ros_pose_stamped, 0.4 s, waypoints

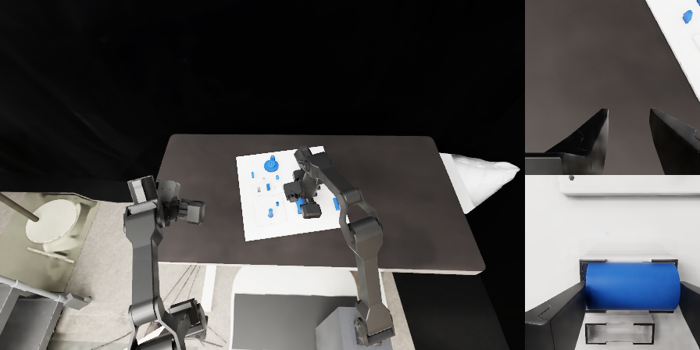R 407 -82 44, -2 13 -99, 99 17 0, 55. L 309 301 209, 66 -10 -75, -14 -99 0, 27. Camera -95 24 945, 57 4 -82, 3 -100 -3
right_pose: {position: {x: 0.4073, y: -0.0820, z: 0.0443}, orientation: {x: -0.643, y: -0.763, z: -0.043, w: 0.052}}
right_gripper: {position: 0.0551}
left_pose: {position: {x: 0.3091, y: 0.3010, z: 0.2087}, orientation: {x: 0.932, y: -0.065, z: 0.355, w: 0.026}}
left_gripper: {position: 0.0266}

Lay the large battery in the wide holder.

right_pose: {position: {x: 0.4071, y: -0.0821, z: 0.0428}, orientation: {x: -0.643, y: -0.763, z: -0.044, w: 0.051}}
right_gripper: {position: 0.0725}
left_pose: {position: {x: 0.3092, y: 0.3010, z: 0.2088}, orientation: {x: 0.933, y: -0.065, z: 0.354, w: 0.026}}
